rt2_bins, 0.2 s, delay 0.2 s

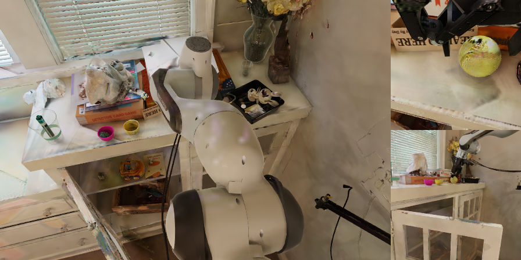R 764 -288 53, 31 1 -95, 0 -100 -1, 83. Camera 148 -3 747, 55 -30 -78, -48 -88 0

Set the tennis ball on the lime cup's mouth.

0 128 128 123 128 128 128 14
